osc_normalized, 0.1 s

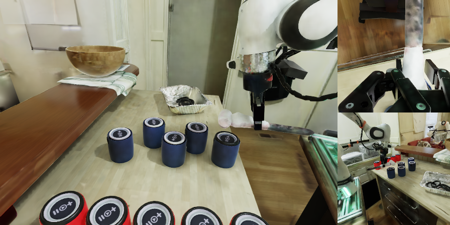R 335 59 164, -24 -4 -97, -12 99 -1, 36. Camera 372 624 440, 38 -80 -45, -89 -45 4

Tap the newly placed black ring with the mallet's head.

[0.067, -0.016, 0.003, 0.005, -0.008, 0.004, 1.00]
